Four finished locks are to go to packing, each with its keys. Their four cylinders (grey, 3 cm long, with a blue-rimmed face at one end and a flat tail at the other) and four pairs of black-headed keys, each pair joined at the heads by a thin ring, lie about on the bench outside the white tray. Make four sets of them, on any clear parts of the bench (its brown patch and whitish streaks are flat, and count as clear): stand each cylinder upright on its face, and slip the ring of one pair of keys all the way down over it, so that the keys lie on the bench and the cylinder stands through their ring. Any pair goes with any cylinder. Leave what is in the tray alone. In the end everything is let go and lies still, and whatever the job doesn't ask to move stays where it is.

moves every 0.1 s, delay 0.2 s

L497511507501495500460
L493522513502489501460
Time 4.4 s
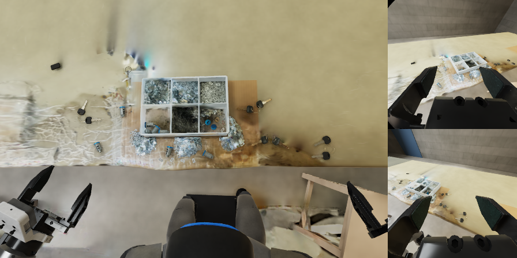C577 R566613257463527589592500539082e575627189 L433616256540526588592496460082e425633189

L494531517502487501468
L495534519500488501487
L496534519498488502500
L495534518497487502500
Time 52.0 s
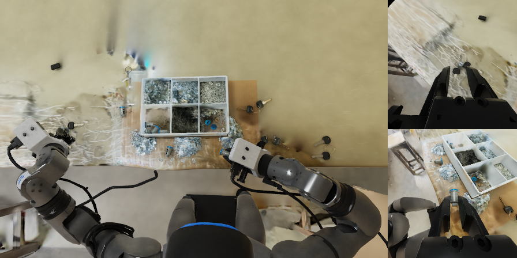C577 R509660271430565530537497593013e574637234 L396659285455571555577500564031e424645228

R541497505496494483490
R541498505497493483490
R541498505497493483490
R541498507498492483490
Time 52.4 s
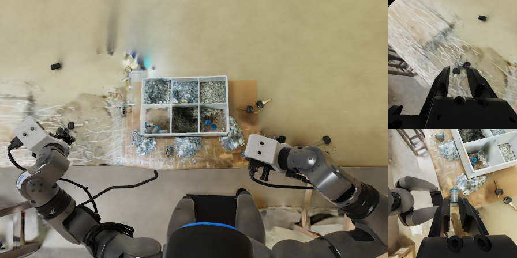C577 R523659269443581517527499596013e577626233 L396659285455571555577500564031e424645228

R542498507499492483490
R543499507499491483490
R544498507500491482490
R544498508501491482490
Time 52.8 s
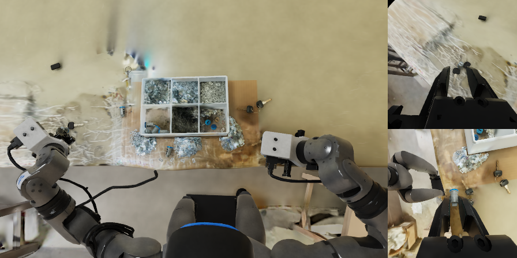C577 R537660270460591507516500599013e578619230 L396659285455571555577500564031e424645228

R545497508501491482490
R545497509502490482490
R545496510503490481490
R545496510503490480490
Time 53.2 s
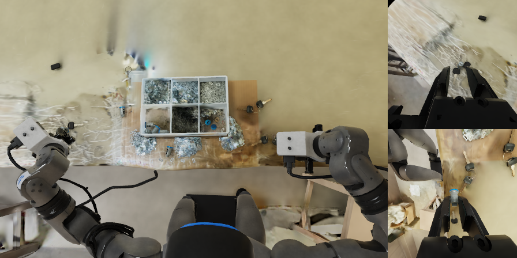C577 R552660270479598501504500600013e578616229 L396659285455571555577500564031e424645228

R545495510503490480490
R546495510504490480490
R546494510505490480490
R545498510505490480490
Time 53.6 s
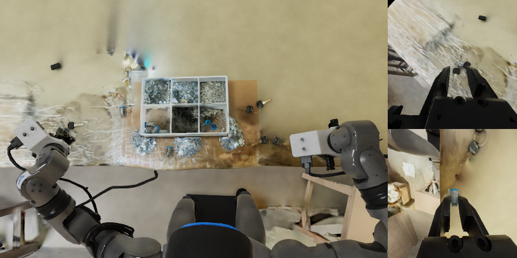C577 R566661273501600500490500600013e578615228 L396659285455571555577500564031e424645228

R544503509505490480490
R542508510506490480490e500495495
R538509509506492482490
R528507506504495487490
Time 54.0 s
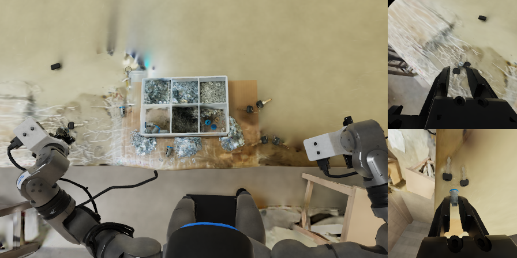C577 R581662275524597506477500597013e578615227 L396659285455571555577500564031e424645228

R524507504504496489490
R522505505505496490490
R521504505504495490490
R517502505504496491490
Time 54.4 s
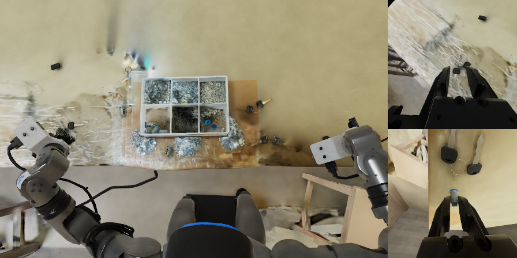C577 R589667276538592512469501595013e578615226 L396659285455571555577500564031e424645228

R514500504504497493490
R511501503503499496490
R509501503502500498490
R509502503
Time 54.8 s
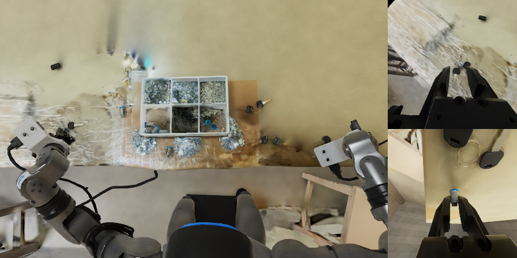C577 R594669277545588516464501593013e578615226 L396659285455571555577500564031e424645228

R507501503
R506501502
R505502502
R504502501
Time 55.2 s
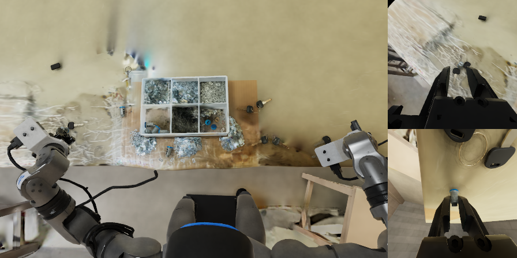C577 R595671278545588517464501593013e578616226 L396659285455571555577500564031e424645228

R503502500
R502502500
R502501499
R502502499
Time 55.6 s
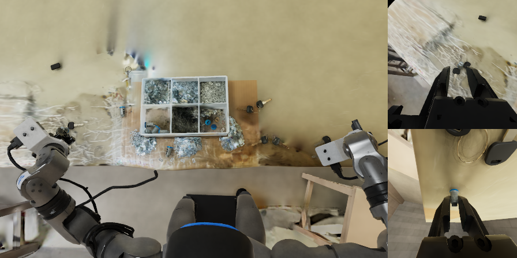C577 R596671278546587518465500593013e578616226 L396659285455571555577500564031e424645228

R502502499
R502501499
R502502499
R501501500500500500540
R500500500500500500540
R501497501500500500540
R502493502501500499538
R501481502501500499524
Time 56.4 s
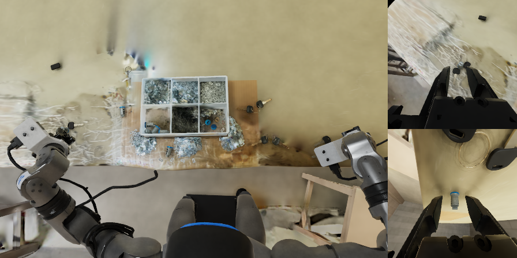C577 R595672278545587517464500593049e578616226 L396659285455571555577500564031e424645228

R501469503502501500510
R500462503
R499463502
R498470500500504507500
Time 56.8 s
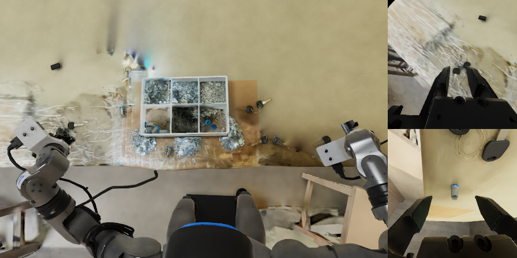C577 R595666278546587517464501593080e578615226 L396659285455571555577500564031e424645228

R497476500499508514500
R495482499498511518500
R491484499499511520500
R490489499500510521500
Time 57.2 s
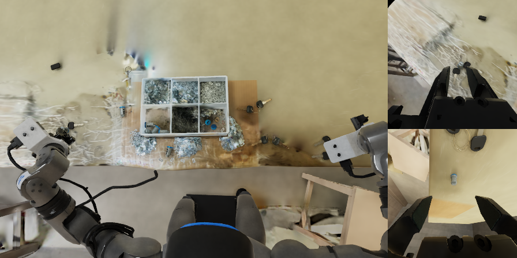C577 R594658277539591512469501595080e578613226 L396659285455571555577500564031e424645228

R488494499501510522500
R487499500502509522500
R486500500504509522500
R485504500504509522500
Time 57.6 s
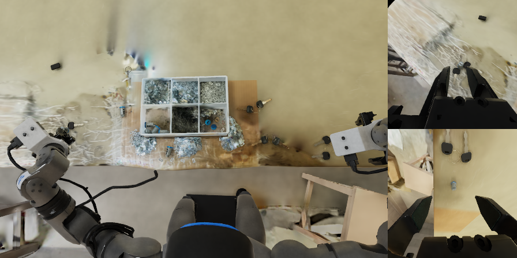C577 R590656276518598506482498598080e577614228 L396659285455571555577500564031e424645228

R484506500504508522500
R483507501504510522500
R482508501503510521500
R484507501502511519500
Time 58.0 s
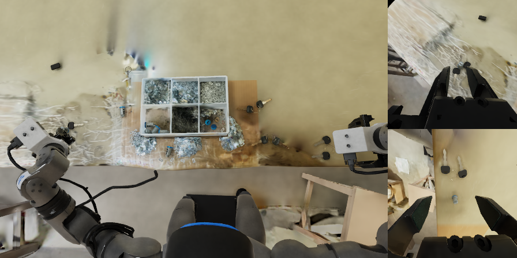C577 R585660275493600505493494600080e578615228 L396659285455571555577500564031e424645228

R487506502501511516500
R489505502500509514500
R494501503501506509500
R496500503501506507500
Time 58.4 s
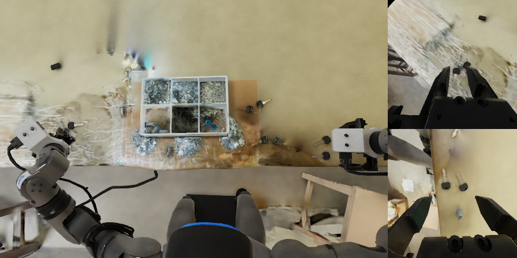C577 R579664274473596506506495600080e578616227 L396659285455571555577500564031e424645228

R497500503501506506500
R496502503501506506500
R496502503501506506500
R496502502501506507500
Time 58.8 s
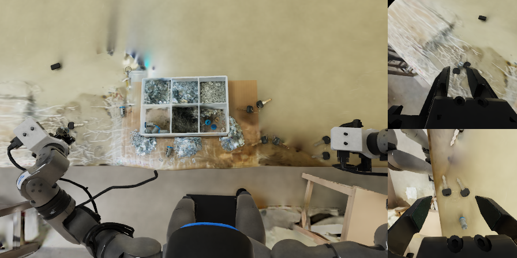C577 R576666274465594506511498599080e578617227 L396659285455571555577500564031e424645228

R496501503501505506500e499496501
R498498503502504504500e499495501
R501497502502503502500
R504497501502503501500
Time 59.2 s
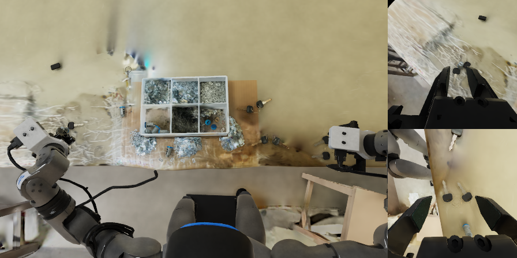C577 R574668274459591506516500599080e578618228 L396659285455571555577500564031e424645228

R503495503
R503495503
R503495503
R503497503
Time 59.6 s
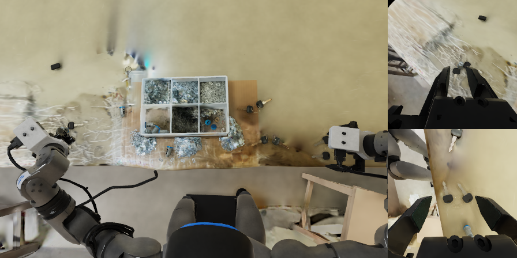C577 R574668273458591507517501598080e578617228 L396659285455571555577500564031e424645228

R502498502
R501498501
hold
hold
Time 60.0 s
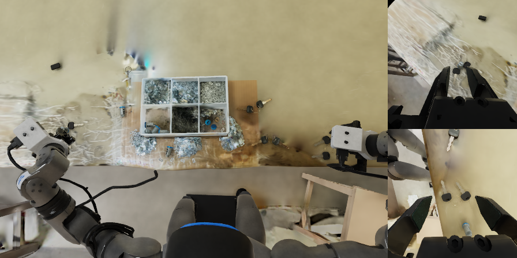C577 R575668274459591509519499598080e578617228 L396659285455571555577500564031e424645228

hold
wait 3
R500504501
R501508502
R501511502
